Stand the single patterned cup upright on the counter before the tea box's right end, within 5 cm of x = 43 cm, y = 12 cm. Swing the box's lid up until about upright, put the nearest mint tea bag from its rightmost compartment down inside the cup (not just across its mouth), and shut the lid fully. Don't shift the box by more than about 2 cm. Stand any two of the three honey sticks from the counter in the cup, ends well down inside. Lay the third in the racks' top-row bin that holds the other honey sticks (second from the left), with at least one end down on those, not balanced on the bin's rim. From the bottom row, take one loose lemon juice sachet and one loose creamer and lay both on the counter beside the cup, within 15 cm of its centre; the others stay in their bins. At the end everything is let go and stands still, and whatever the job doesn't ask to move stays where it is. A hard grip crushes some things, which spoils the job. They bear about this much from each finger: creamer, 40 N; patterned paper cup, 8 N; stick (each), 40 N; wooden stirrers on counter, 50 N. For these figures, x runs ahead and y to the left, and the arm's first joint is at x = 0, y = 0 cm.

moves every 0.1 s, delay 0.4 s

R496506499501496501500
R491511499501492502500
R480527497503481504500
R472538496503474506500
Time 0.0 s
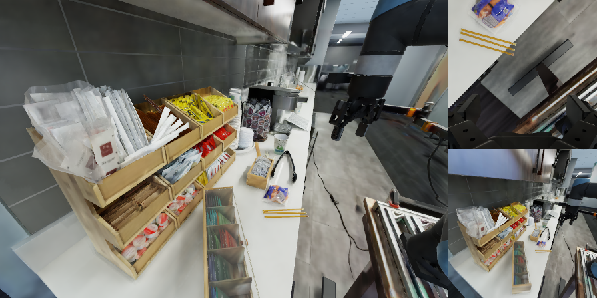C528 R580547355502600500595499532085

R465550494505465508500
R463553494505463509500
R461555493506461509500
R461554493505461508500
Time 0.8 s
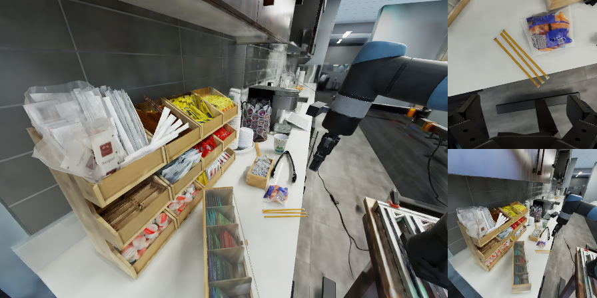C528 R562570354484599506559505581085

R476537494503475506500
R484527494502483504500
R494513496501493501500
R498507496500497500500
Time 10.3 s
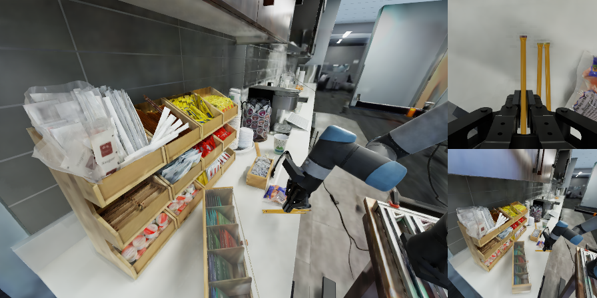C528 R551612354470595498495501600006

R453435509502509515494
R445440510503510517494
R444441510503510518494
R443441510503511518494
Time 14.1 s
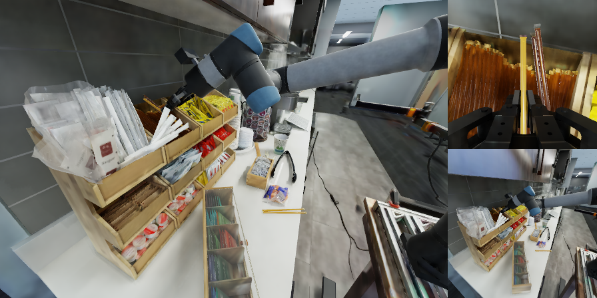C528 R449535374422561512515500599006

R500502501
R500502500
hold
hold
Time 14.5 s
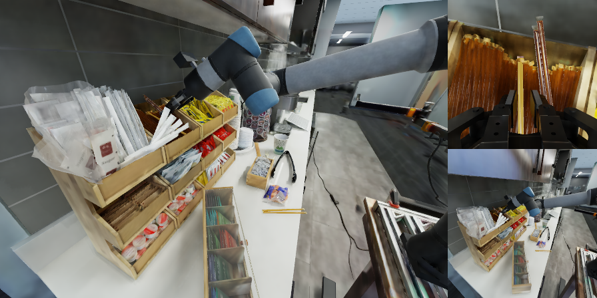C528 R449537373423562512515500599016

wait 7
R506496499
R511492499
R521484497
R528479496
R541483491500502500500
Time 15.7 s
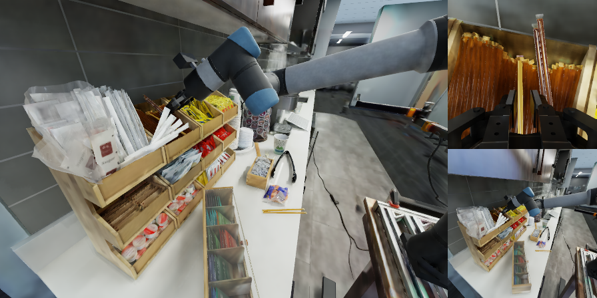C528 R449538373423563512515500599016

R549490489500504500500
R562499483500506499514
R569502481500507499514
R569513475500504498518
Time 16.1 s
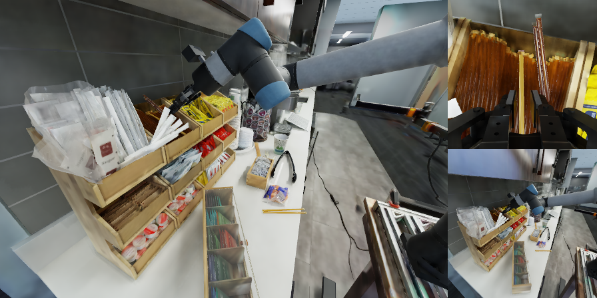C528 R457533372423563512515500599016

R564522472500501497506
R552537467500496495515
R544545464500494493511
R535553462500491492520
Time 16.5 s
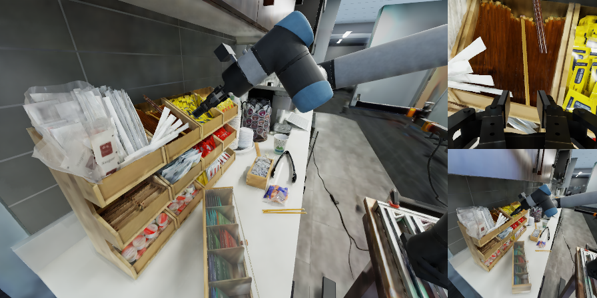C528 R478534365425565516521500598029

R532554461500489492511
R529556461499488493520
R529555460499488493511
R529556460499489492520
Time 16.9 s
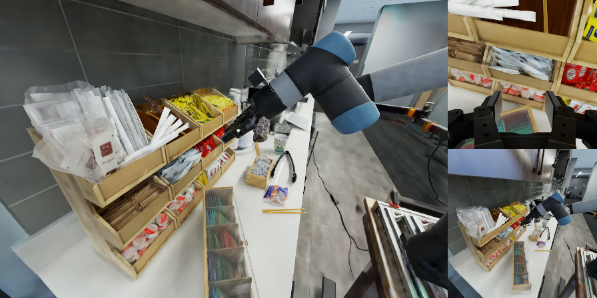C528 R497549353430570513517499599045

R530556460500489492510
R527551464500490493519
R524546467500491494510
R516532477500493496510
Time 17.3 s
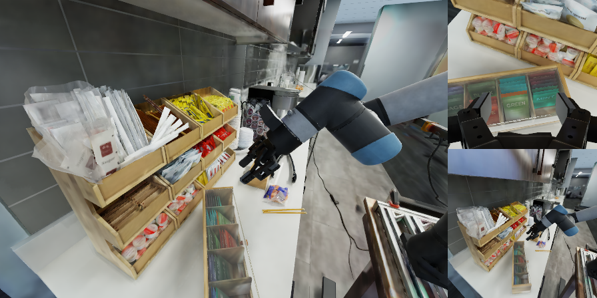C528 R508570339437577502502499600065

R511522484500495497500
R504508494
R501503497
hold
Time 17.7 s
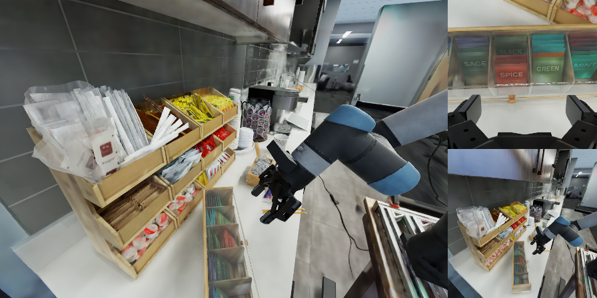C528 R518588327444583495490499600084

hold
hold
hold
R499507499500500501490
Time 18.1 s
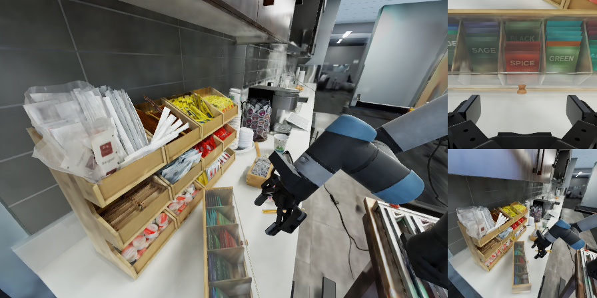C528 R520592324446584493487500599085

R498515499500500502490
R497527499499500504472
R496533499499500505481
R496538499499500505460
R496538499499501504475
R494532499499501503478
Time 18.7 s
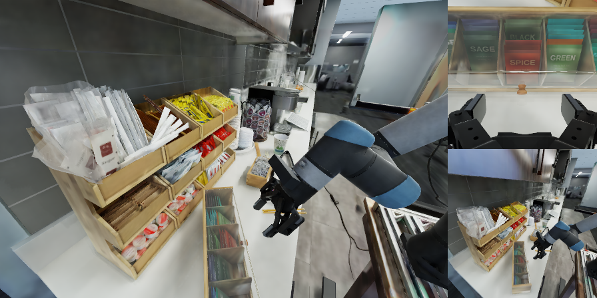C528 R519595324445583493487499599075

R491526500499501502494
R489519500
R489516499
R493508499
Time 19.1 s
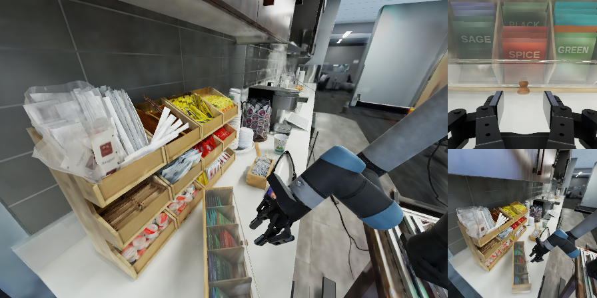C528 R517608323440580492487499599037

R497503500
hold
hold
R500499501500500500466
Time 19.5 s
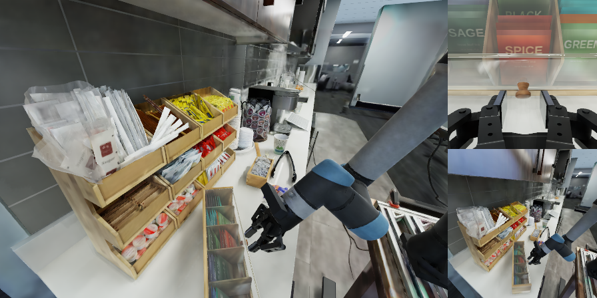C528 R514615323439579492487500599034

R500499501500500500466
R500499500500500500466
R499499500500500500482
R499499500500500500485
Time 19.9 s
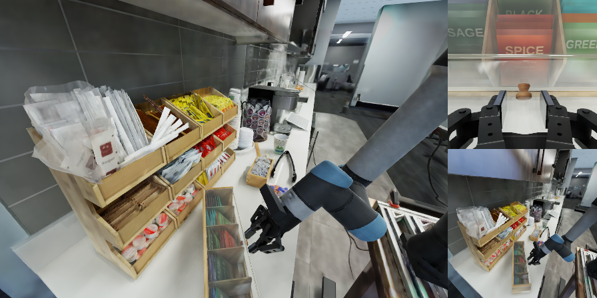C528 R514616323439579492487500599034

R500500500500500500485
R500500500500500500485
hold
hold
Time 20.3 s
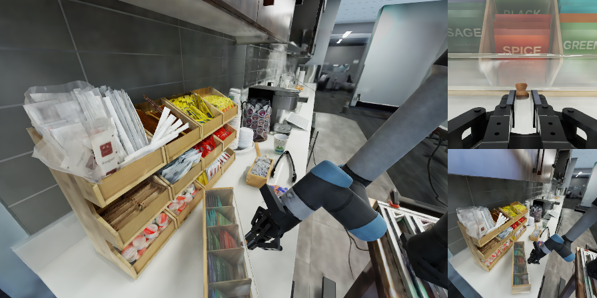C528 R514616323439579492487500599015

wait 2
R502495500
R504491501
R507481501
R509474502
R508467501
R506465501
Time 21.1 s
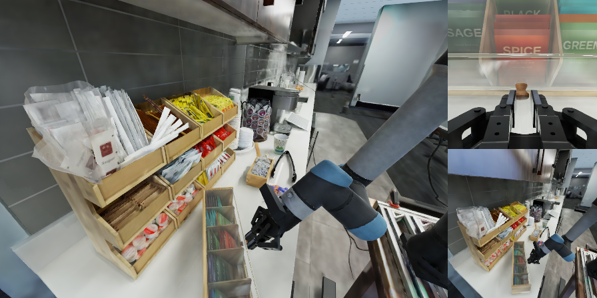C528 R514615323439579492487500599015

R501464500
R497463500
R492463500
R489463499
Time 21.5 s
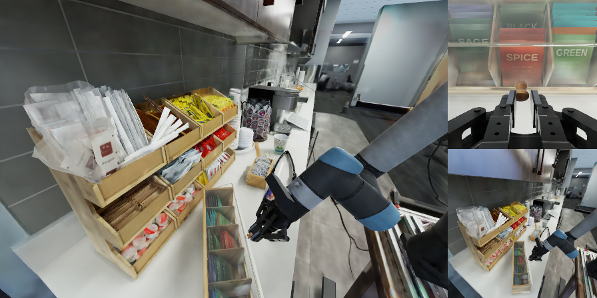C528 R517606323439579492487500599015

R485465499501500497490
R483467498501500494490
R482472497502500487490
R482475497503500483490
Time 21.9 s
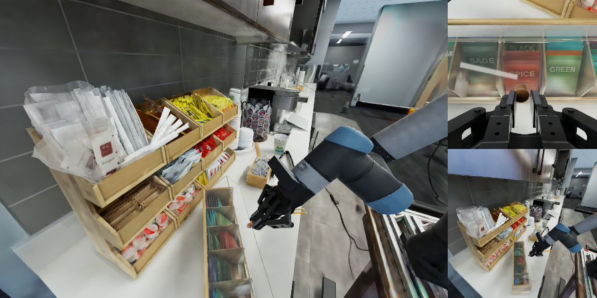C528 R516593323439579492487500599015

R482479497503500479490
R482481497503500479490
R481485497502500479490
R481486497503499480490
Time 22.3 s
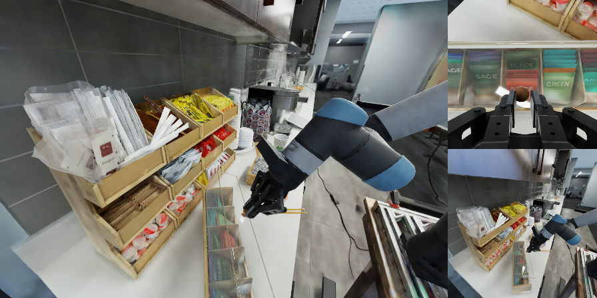C528 R510582323448585493487500599015

R483490498502499483490
R485492497502500485490
R487495498501500488490
R489496498502500490490
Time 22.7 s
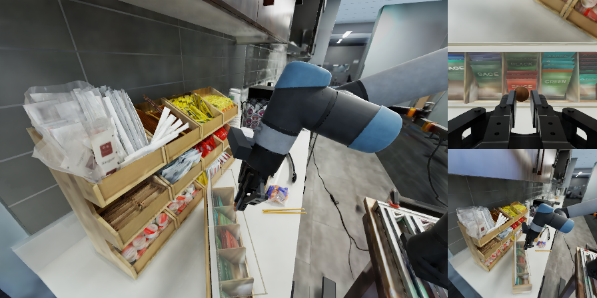C528 R504576322473596497487500599015

R493498499501500494519
R497499499501500498519
R499500499500500500519
R499501499500500500511
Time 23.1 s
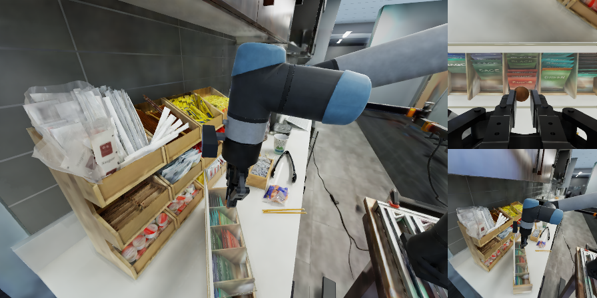C528 R499573321491600499487500599015

hold
hold
hold
hold
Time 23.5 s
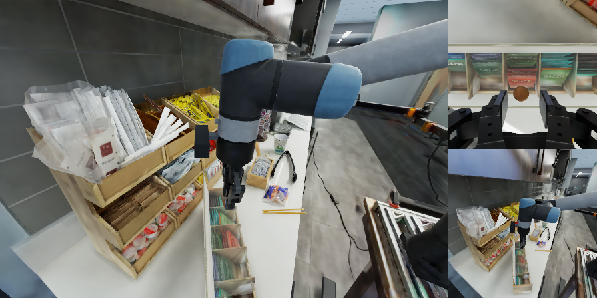C528 R498572321494600500487500599033

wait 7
R507498501
R513495502
R522493505500497500500
R525492508501495501500
R522498515502485502500
R516503521503477503500
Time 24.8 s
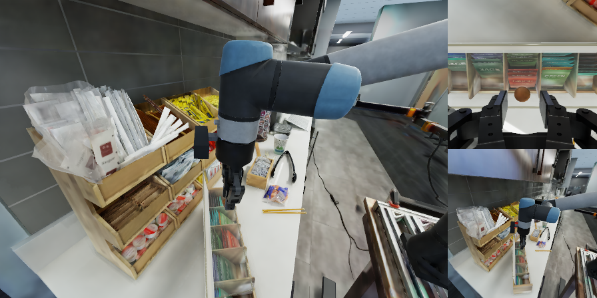C528 R499572321495600500487500599033

R511509527504467504500
R510510529505464505500
R508511530506462505489
R508511529506462505489
